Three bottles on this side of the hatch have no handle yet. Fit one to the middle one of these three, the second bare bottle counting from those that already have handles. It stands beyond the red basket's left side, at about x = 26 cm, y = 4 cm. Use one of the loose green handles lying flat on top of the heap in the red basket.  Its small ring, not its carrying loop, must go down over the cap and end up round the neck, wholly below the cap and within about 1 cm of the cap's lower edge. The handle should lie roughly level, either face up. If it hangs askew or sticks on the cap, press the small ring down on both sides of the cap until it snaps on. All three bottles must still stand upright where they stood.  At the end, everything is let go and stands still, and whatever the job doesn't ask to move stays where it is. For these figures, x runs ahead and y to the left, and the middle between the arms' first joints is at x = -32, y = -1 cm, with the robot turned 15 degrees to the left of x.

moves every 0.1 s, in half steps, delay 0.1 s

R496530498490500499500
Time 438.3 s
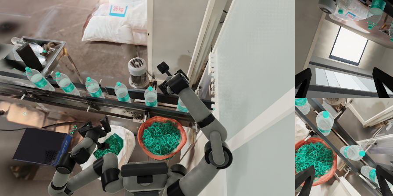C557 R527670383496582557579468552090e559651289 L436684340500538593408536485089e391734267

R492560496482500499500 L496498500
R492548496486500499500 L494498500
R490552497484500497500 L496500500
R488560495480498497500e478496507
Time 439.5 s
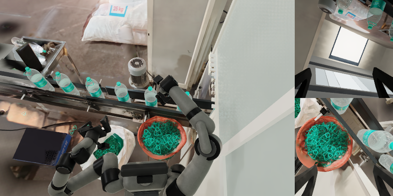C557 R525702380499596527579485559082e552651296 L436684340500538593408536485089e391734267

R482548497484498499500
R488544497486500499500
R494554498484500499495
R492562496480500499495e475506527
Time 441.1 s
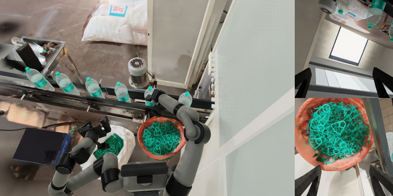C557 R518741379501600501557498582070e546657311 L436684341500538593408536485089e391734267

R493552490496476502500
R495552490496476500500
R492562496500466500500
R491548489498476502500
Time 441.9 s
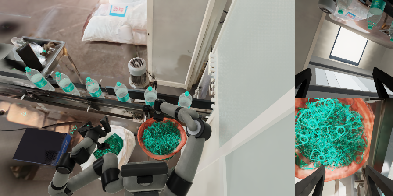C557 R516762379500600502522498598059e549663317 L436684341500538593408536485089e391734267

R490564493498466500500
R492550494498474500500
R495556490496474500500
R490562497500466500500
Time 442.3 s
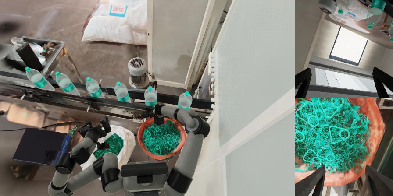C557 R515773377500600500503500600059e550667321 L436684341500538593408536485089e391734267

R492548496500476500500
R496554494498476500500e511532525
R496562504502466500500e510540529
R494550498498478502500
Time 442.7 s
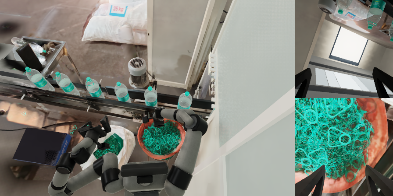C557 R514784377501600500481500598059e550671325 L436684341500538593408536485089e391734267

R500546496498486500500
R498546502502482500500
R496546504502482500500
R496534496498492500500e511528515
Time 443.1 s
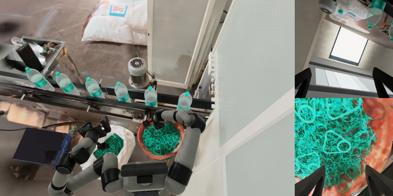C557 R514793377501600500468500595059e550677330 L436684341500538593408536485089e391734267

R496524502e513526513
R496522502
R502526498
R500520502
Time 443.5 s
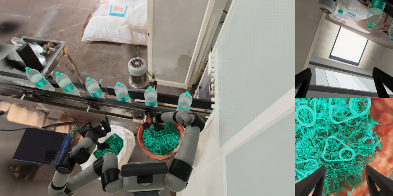C557 R514799376500600499466501594059e551682332 L436684341500538593408536485089e391734267

R500514506
R496516504
R496516504e510520507
R498516504e512520507
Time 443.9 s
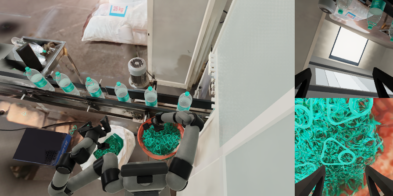C557 R514802376501600499466501594059e551685333 L436684341500538593408536485089e391734267

R496510502
R502504500
hold
hold
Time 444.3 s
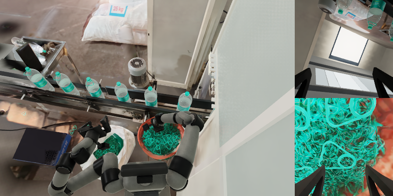C557 R514804376501600499465501594059e552687334 L436684341500538593408536485089e391734267

R500500504
R500500504
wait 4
R504514504
R508528508500504500500
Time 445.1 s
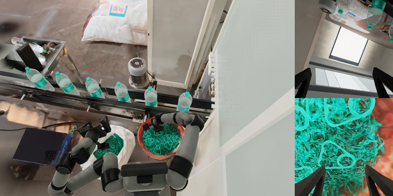C557 R514804377501600499466501594059e552688335 L436684341500538593408536485089e391734267

R508532506
R500528502500502502500
R494520500
R494514502
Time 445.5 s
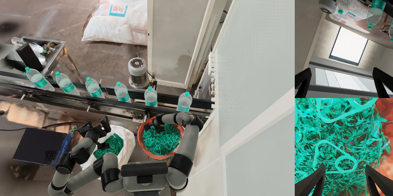C557 R516810377501600499469501595059e553691336 L436684341500538593408536485089e391734267

R494508502502500500460
R494504504502500500460
R494504504502498500460
R496500508504500500465
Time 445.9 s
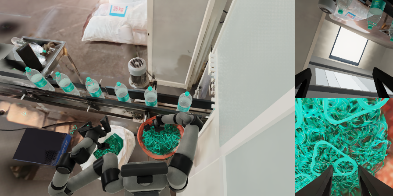C557 R516811377501600498469502595037e553692336 L436684341500538593408536485089e391734267

R496492504502498500465
R496482504502498502465
R496450502
R496422500
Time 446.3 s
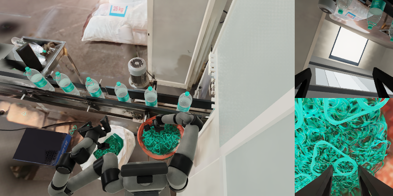C557 R516809377501600498469502595037e553691335 L436684341500538593408536485089e391734267

R498394508
R497382510
R493378514
R493378516
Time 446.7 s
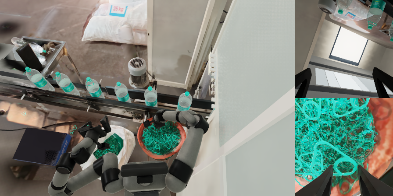C557 R516790378500600499468501595037e555678328 L436684341500538593408536485089e391734267

R491380518
R489382521
R489382525
R489382525
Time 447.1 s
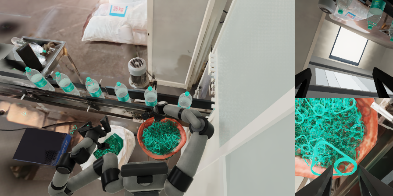C557 R514767381500600498468502595037e555667320 L436684341500538593408536485089e391734267

R492382530
R490384530
R486388537512500503490
R483392547522500503490
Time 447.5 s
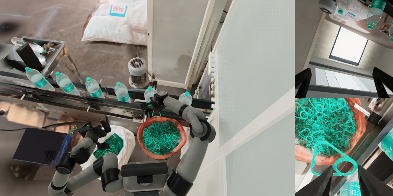C557 R512744387500600500468500595037e553661314 L436684341500538593408536485089e391734267

R481404563524500503490
R480414577524500505490
R480444571520498503490
R479472555514496503490
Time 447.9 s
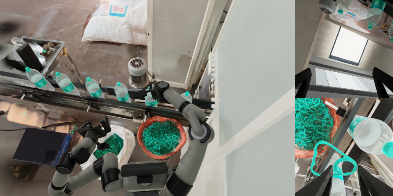C557 R509724401496598518470482594037e550659312 L436684341500538593408536485089e391734267

R482492545508498500490
R486494539508498500490
R487492525506498500490
R487496521508498502490
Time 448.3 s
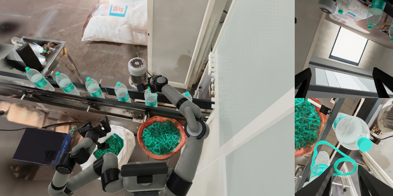C557 R507720410496597524470476592037e547660316 L436684341500538593408536485089e391734267

R489498523508498502490
R491500522508498502490
R491498518506498500490
R489498515506498500490
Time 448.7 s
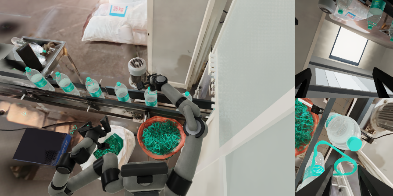C557 R506720414495596529471471591037e546661318 L436684341500538593408536485089e391734267

R487498515506498502490
R489500515506498502490
R493500514
R494500508
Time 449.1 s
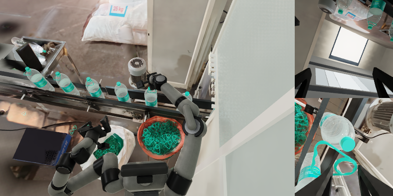C557 R505719417494594532471467590037e546661319 L436684341500538593408536485089e391734267

R492500502
R492500500
R492498500
R494498500
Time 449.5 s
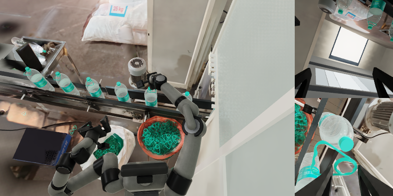C557 R505720417494594532471467590037e545662319 L436684341500538593408536485089e391734267

hold
hold
hold
R496520506
R491542510
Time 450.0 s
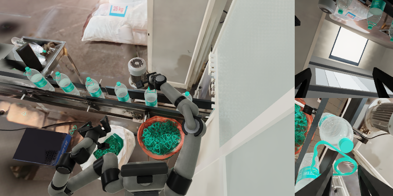C557 R504720418493594533470467589037e545662319 L436684341500538593408536485089e391734267

R491556510
R496556508
R504544506
R506534504
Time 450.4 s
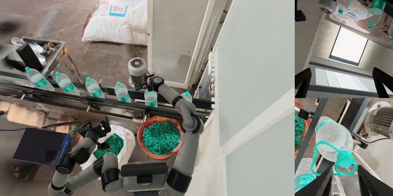C557 R501728419492594533469466589037e544665323 L436684341500538593408536485089e391734267

R506522508
R505516510
R505516510492502496490
R504518506484500495490
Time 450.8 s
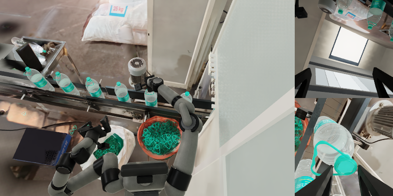C557 R502731422493594533470467589037e543667325 L436684341500538593408536485089e391734267

R498522500472498494490
R498520498466500492490
R498524496466500492490
R498528496466500492490
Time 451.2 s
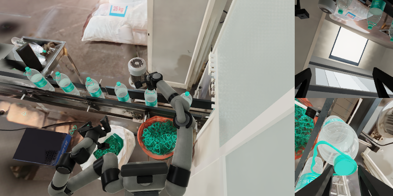C557 R502733423497599516469484594037e537671330 L436684341500538593408536485089e391734267

R500530496478500495490
R498532494490498497490
R502526494
R502526496
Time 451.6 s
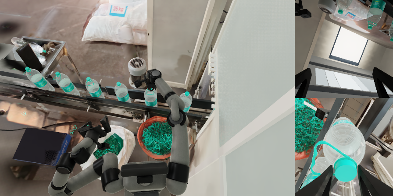C557 R502736422499600504469496595037e532675334 L436684341500538593408536485089e391734267

R502524496
R502530494
R504528494
R502520496
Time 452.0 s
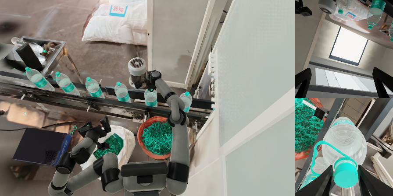C557 R502737423500600505468495595037e532676334 L436684341500538593408536485089e391734267

R502520494
R502520494
R502520494
R502520494
R502520494
R502520494
R502520494
R502520494
R502520494
R502520494
R502520494
R502520494
R502508496498500500514
R500496496498500500513
R500498496498500500512
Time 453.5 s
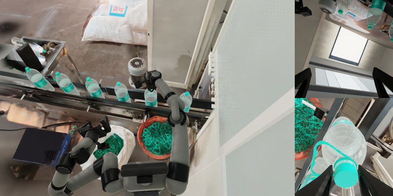C557 R502737423499600505468495595041e533676334 L436684341500538593408536485089e391734267

R504500496
R502484496
R502470498
R502450494
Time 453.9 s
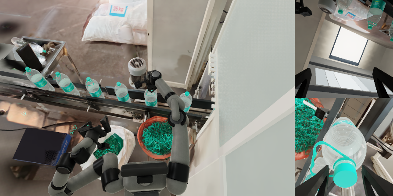C557 R502737422499600504468496595048e532675334 L436684341500538593408536485089e391734267

R502432494
R506430470500500498506
R511442449500502498506
R518450435498502498505
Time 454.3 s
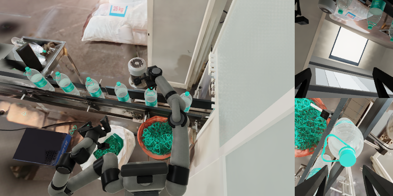C557 R501725418499600503467496594052e533671330 L436684341500538593408536485089e391734267

R527452439
R522470463
R513488489
R508500498
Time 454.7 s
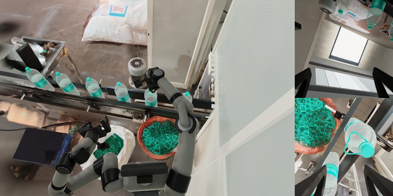C557 R503717409499600504468496595055e539663322 L436684341500538593408536485089e391734267

R506504498
R506504498
R506504498
R504504498
R500504498
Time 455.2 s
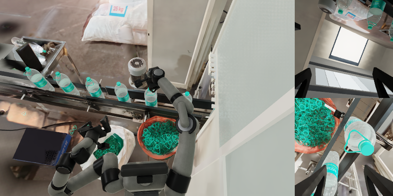C557 R504717409500600504468496595055e539663322 L436684341500538593408536485089e391734267

hold
hold
hold
hold
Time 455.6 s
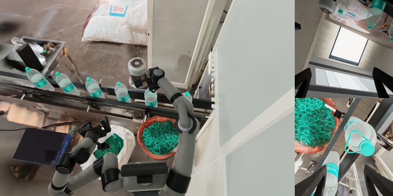C557 R504717409500600504468496595055e539663322 L436684341500538593408536485089e391734267

hold
hold
hold
hold
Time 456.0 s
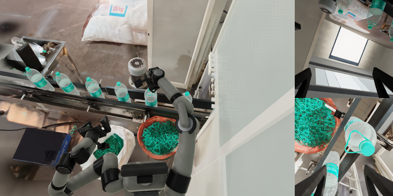C557 R504717409500600504468497595055e539663322 L436684341500538593408536485089e391734267

hold
hold
hold
hold
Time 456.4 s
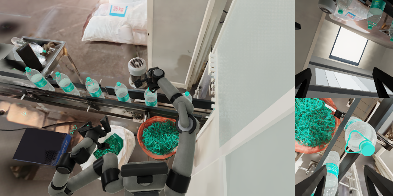C557 R504717409500600504468497595055e539663322 L436684341500538593408536485089e391734267

done
